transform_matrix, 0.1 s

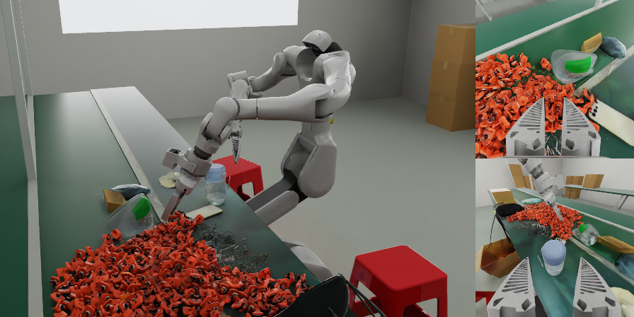R 401 18 159, 49 62 -61, 79 -62 0, 119. L 661 284 99, 40 -26 -88, -57 -82 -1, 45. Camera 958 1749 825, -32 -88 -34, -94 34 0
right matrix: 0.379 0.788 0.486 0.401 0.484 -0.616 0.622 0.018 0.789 -0.001 -0.614 0.159; gripper: 0.119
left matrix: 0.718 -0.571 0.397 0.661 -0.507 -0.821 -0.263 0.284 0.476 -0.013 -0.879 0.099; gripper: 0.045

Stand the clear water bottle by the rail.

right matrix: 0.379 0.788 0.485 0.406 0.483 -0.615 0.623 0.025 0.789 -0.001 -0.614 0.152; gripper: 0.120
left matrix: 0.721 -0.570 0.394 0.660 -0.506 -0.822 -0.264 0.284 0.474 -0.009 -0.881 0.100; gripper: 0.046
